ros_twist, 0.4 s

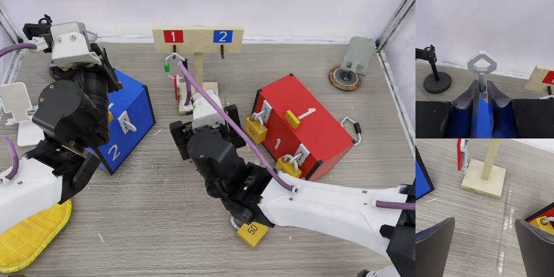R 351 -13 146, 94 17 -29, 22 -96 18, 77. L 426 194 292, 98 14 13, 13 -99 9, 10. Camera 5 0 720, 48 -2 -88, -1 -100 2

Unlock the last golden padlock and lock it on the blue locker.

right_twist: {linear: {x: -0.093, y: -0.051, z: -0.032}, angular: {x: -0.27, y: 0.62, z: 0.19}}
right_gripper: {position: 0.078}
left_twist: {linear: {x: 0.000, y: 0.000, z: 0.000}, angular: {x: 0.00, y: 0.00, z: 0.00}}
left_gripper: {position: 0.000}
